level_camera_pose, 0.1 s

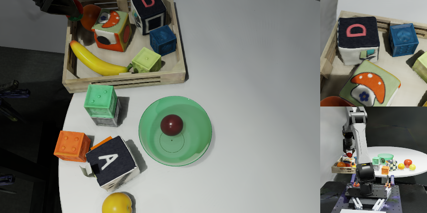R -204 391 441, 67 70 24, 33 2 -95, 41. Camera 543, -1 90 43, 100 1 0
R449598360567570524533502405041

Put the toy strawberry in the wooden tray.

R448611363561575526540499408036
